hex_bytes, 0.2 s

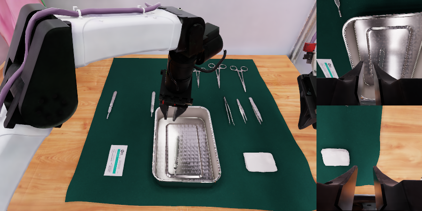R 346 375 316, -1 93 36, 100 1 0, 28. L 28 413 380, -7 96 25, 99 11 -12, 18. Camera 494, -1 70 71, 100 1 0

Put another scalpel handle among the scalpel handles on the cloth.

800800800800800800AB77328707BF8457F0838CC7
